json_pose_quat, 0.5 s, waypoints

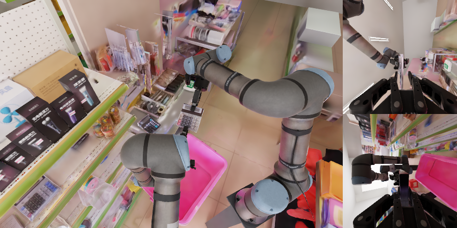R 482 -230 495, -60 64 -48, 34 -34 -88, 26. L 412 -156 450, 65 -66 38, 27 -27 -93, 36. Camera 16 107 1186, 56 -26 -79, -42 -91 0
{"right": {"position": [0.482, -0.230, 0.495], "rotation": [0.477, -0.797, -0.322, 0.183], "gripper": 0.026}, "left": {"position": [0.412, -0.156, 0.450], "rotation": [0.317, -0.213, 0.515, -0.768], "gripper": 0.036}}

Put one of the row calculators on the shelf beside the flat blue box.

{"right": {"gripper": 0.000}, "left": {"position": [0.423, -0.168, 0.460], "rotation": [0.314, -0.217, 0.522, -0.763], "gripper": 0.035}}
